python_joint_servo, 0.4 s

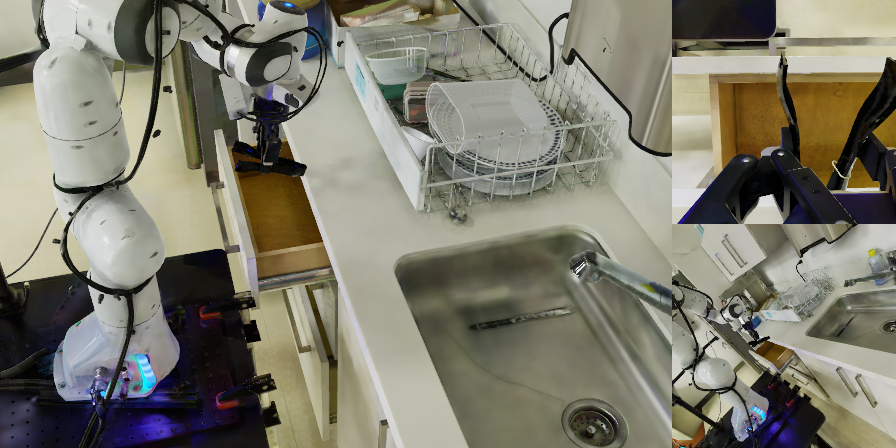R joints 20 0 24 -138 9 129 39, 329 -300 73, -1 20 -98, 100 -3 -2, 53. Camera -1024 -94 1139, 71 -19 -67, -26 -97 0
arm.servo_j([0.350, -0.008, 0.426, -2.416, 0.159, 2.257, 0.678])
arm.gripper.move(0.053)

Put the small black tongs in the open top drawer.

arm.servo_j([0.413, 0.332, 0.471, -2.109, 0.234, 2.093, 0.724])
arm.gripper.move(0.012)
